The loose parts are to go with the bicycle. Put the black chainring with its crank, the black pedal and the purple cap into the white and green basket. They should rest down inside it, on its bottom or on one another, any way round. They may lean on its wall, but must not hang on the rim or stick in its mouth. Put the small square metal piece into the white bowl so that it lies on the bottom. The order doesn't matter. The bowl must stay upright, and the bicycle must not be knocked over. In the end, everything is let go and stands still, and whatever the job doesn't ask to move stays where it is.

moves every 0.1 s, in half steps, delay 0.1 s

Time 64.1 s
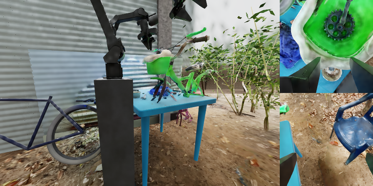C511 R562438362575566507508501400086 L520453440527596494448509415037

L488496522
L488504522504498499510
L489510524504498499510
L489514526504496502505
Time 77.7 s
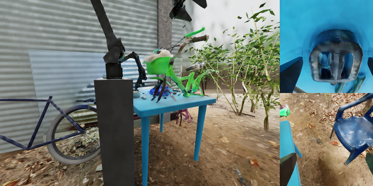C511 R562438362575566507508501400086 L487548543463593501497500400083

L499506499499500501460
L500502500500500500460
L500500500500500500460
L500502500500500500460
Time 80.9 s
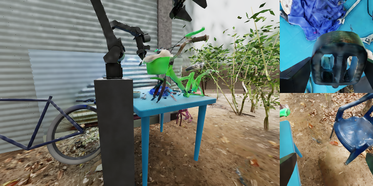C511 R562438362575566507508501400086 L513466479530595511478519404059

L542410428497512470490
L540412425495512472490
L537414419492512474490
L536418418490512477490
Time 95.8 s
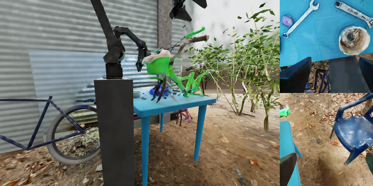C511 R562438362575566507508501400086 L499492489489599494525497403061

L499512523498492504500
L498514521498492504500
L501514524500492503500
L500514527498492504500
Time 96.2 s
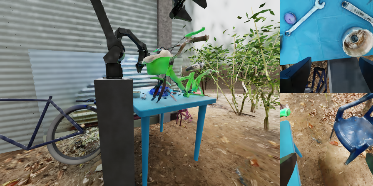C511 R562438362575566507508501400086 L499495494487599492530496405061

L500514527498492504500
L499514525498490504500
L499516525500490506500
L499514525498490504500
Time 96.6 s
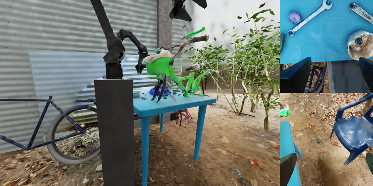C511 R562438362575566507508501400086 L499498500484598490537496407061

L500514527500492503500
L499516525498492504500
L501516524498492504500
L498516524498492504500
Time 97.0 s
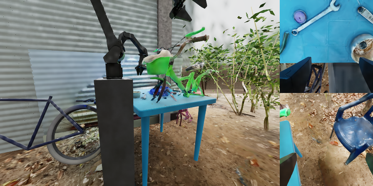C511 R562438362575566507508501400086 L499501505482598488542497410061

L498518524498492504500
L498518524498492504500
L499518525500492503500
L498518524500492503500
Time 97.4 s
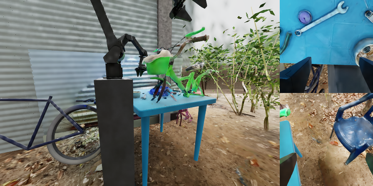C511 R562438362575566507508501400086 L499505509480597486548497412061

L499516523498492504500
L499518523498492504500
L498522521500492503500
L495522521500492503500
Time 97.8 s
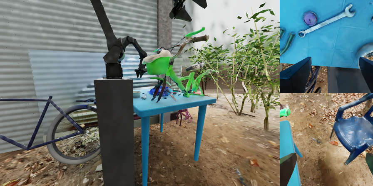C511 R562438362575566507508501400086 L498508513479596484552497415061

L498522521500494503500
L498520521498494504500
L496522523498492504500
L496522520500492503500
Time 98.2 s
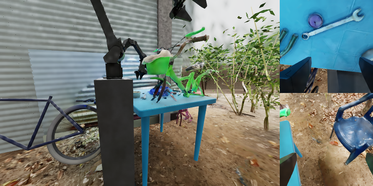C511 R562438362575566507508501400086 L498513518477596482557498418061

L495520518500492503500
L496522520500494503500
L497524517499496501500
L494526514498494504500
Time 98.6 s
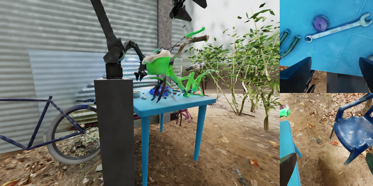C511 R562438362575566507508501400086 L497517520476595481560499420061

L497526514500494503500
L497526514500494503500
L497524514
L495522513499496501500
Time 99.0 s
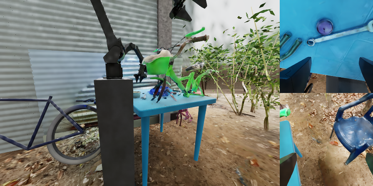C511 R562438362575566507508501400086 L496522523475595479563500422061

L497520511
L498516510499496501500
L498510507
L498510504
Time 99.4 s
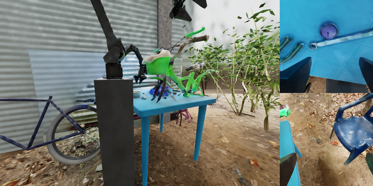C511 R562438362575566507508501400086 L495526525475594478565500424061

L497512503
L497516503
L499514501501498501500
L499512501
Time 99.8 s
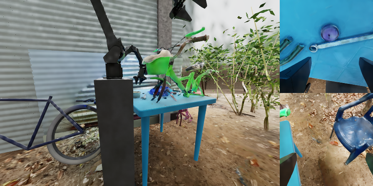C511 R562438362575566507508501400086 L495528525475594478565500424061

L499510501
L497510500
L499510501
L497510503
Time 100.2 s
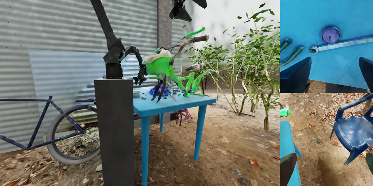C511 R562438362575566507508501400086 L495530525475594478566500425061

L497510503
L499508501500498500500
L499508501
L499510501
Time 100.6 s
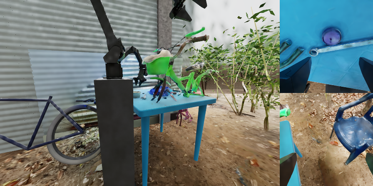C511 R562438362575566507508501400086 L494532526474594478566501425061

L499510501
L499510501
L499508501
hold
